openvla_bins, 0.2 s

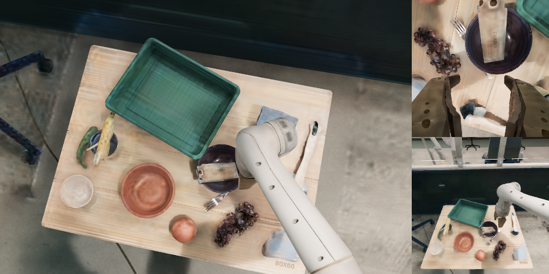R 94 92 1229, -16 29 94, -8 -96 28, 76. Camera 1407, 1 -21 -98

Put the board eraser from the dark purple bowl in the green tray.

122 126 133 126 125 124 127
